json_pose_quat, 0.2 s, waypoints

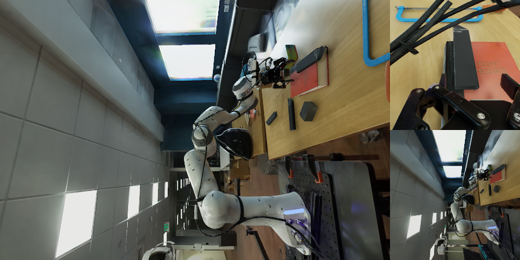R 628 24 82, -16 -82 -55, -98 18 2, 88. Camera 193 -828 516, 18 98 4, 0 4 -100
{"arm": {"position": [0.628, 0.024, 0.082], "rotation": [0.371, 0.568, -0.672, 0.296], "gripper": 0.088}}

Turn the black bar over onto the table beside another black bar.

{"arm": {"position": [0.642, 0.022, 0.077], "rotation": [0.370, 0.566, -0.661, 0.324]}}
